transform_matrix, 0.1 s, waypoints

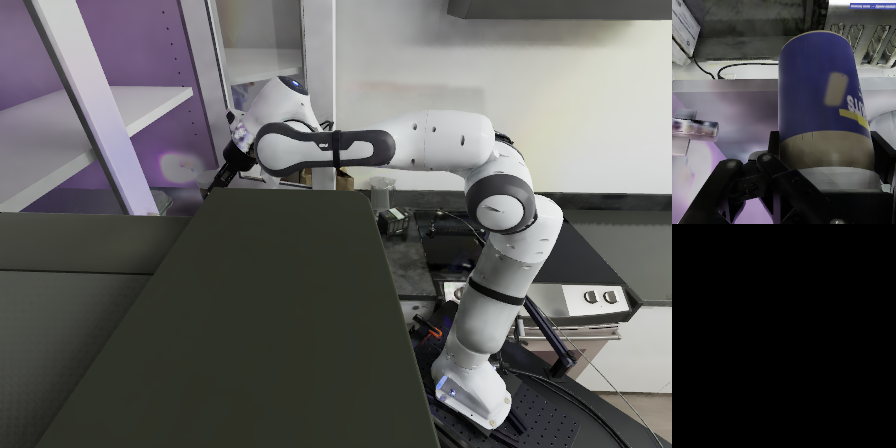R 601 350 571, 50 42 -76, -66 75 -2, 68. Camera -127 609 989, 59 -55 -59, -68 -73 0
matrix: -0.560 -0.664 0.495 0.601 -0.513 0.748 0.422 0.350 -0.650 -0.018 -0.759 0.571; gripper: 0.068

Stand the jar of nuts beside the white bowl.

matrix: -0.576 -0.619 0.534 0.573 -0.455 0.785 0.420 0.335 -0.679 -0.001 -0.734 0.551; gripper: 0.028
